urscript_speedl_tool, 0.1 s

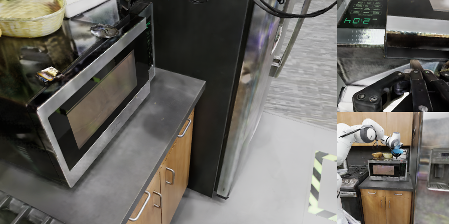R -122 365 783, -46 87 19, -38 0 -92, 0. Camera 705, 0 70 72, 100 0 0

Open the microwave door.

speedl(in_tool([0.032, 0.001, 0.041, 0.00, 0.00, 0.00]), a=5)
rq_move(254)
